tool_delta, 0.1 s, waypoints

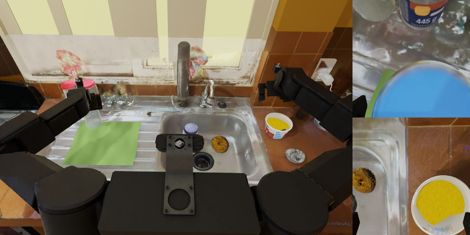R 403 570 712, 2 92 38, 100 -1 -3, 99. L -393 645 737, -19 83 53, 95 1 32, 87. Camera 907, 0 69 73, 100 -1 0

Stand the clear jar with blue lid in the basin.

R500499500500500500501 L499506502498500500470
